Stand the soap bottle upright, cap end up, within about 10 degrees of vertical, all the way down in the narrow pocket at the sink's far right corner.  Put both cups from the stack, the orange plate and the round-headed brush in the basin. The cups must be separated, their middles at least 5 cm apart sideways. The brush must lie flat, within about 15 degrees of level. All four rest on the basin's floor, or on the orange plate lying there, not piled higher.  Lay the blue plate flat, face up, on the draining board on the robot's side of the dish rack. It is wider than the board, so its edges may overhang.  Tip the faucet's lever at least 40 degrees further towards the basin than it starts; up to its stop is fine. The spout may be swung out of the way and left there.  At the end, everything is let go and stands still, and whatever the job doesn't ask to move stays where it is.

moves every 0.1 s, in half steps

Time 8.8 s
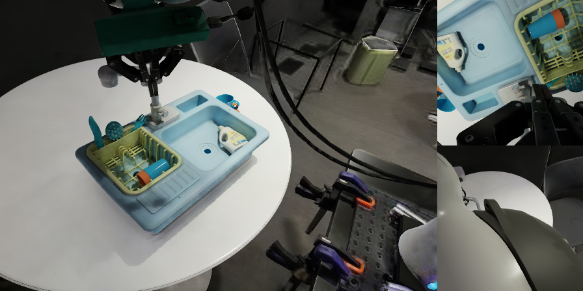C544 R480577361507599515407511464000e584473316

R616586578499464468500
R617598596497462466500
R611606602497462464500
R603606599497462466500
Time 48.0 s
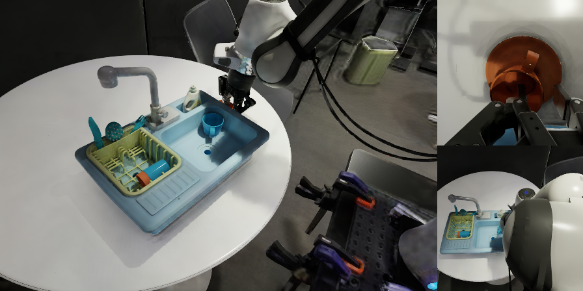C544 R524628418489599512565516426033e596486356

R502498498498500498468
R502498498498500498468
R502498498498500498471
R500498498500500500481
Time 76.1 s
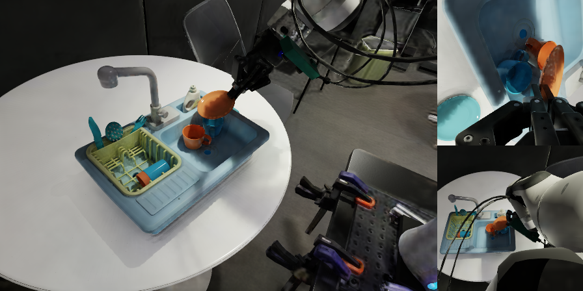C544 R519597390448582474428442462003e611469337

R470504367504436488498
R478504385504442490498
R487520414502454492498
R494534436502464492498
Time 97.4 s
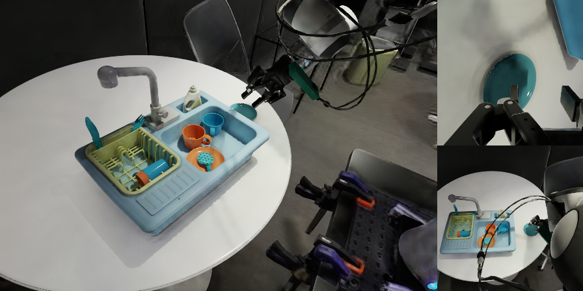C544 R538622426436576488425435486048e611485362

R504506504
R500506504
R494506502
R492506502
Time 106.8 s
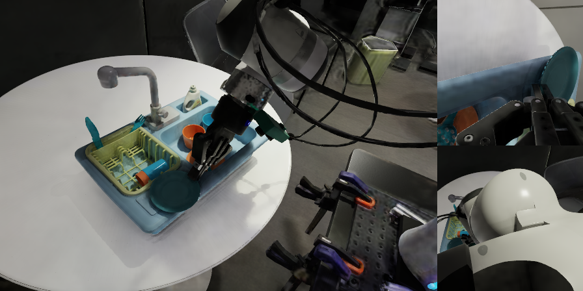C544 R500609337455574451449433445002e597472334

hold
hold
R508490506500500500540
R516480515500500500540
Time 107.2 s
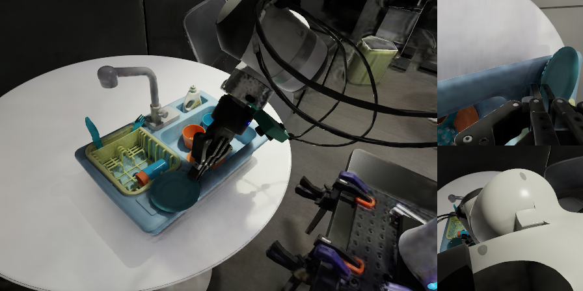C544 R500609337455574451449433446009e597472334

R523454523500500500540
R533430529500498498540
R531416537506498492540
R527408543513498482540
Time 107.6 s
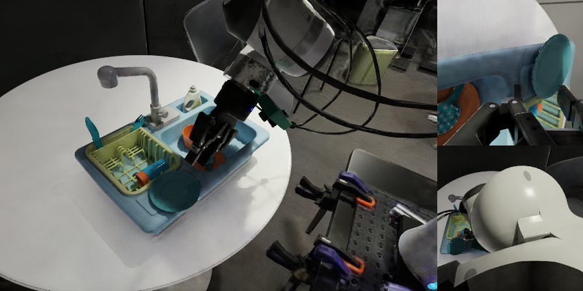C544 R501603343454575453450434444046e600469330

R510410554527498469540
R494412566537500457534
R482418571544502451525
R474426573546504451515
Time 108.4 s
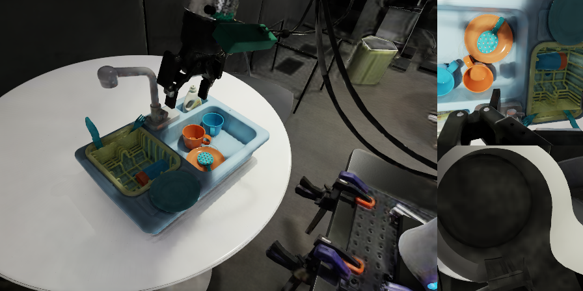C544 R493583362484598486436479426084e601467323

R501490530511506480500
R507496518506504486500
R512498510502504488500
R516498509502504488500
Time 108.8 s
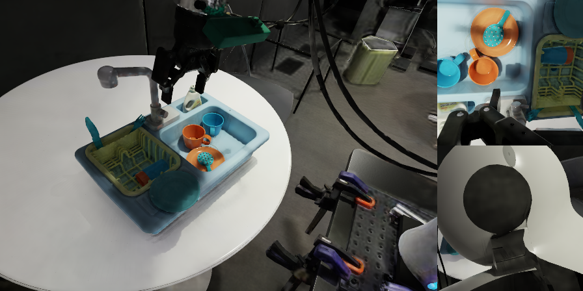C544 R492582364487598488435482426084e599468325

R516496507502504490500
R516496507502504490500
R512496504502504492500
R508498502502504494500
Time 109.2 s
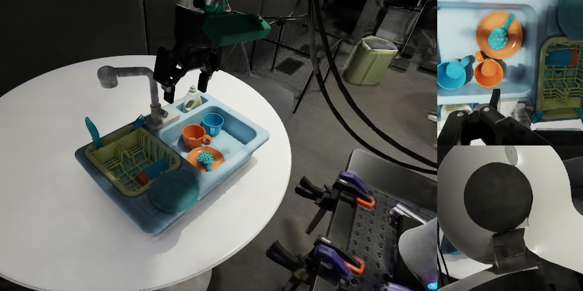C544 R493582365490599489433485427084e599468326

R504498500
R502500498
hold
hold
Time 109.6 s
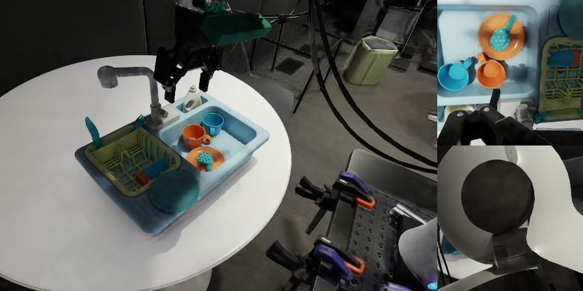C544 R494582365491599490432487428084e599468326

hold
hold
hold
hold
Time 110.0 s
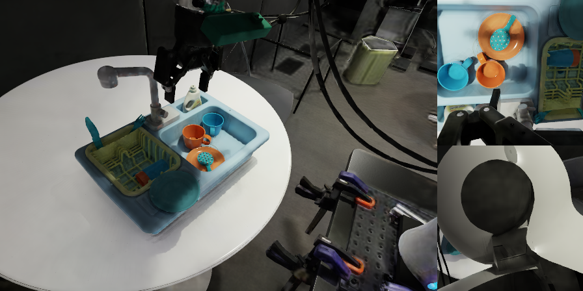C544 R494582365491599490432487428084e599468325

hold
hold
hold
hold
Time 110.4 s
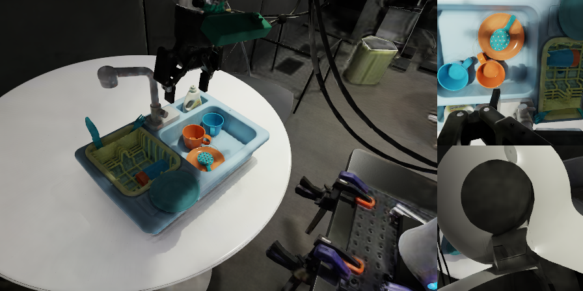C544 R494582365491599490432487428084e599468325

hold
hold
hold
hold
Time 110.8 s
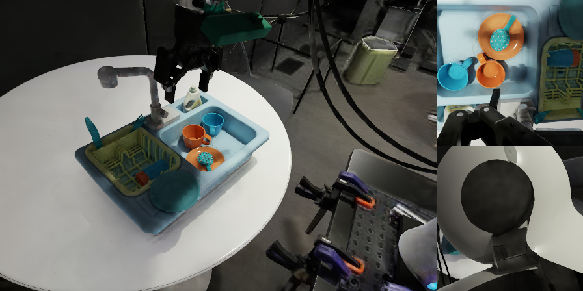C544 R494582365491599490432487428084e599468325

done
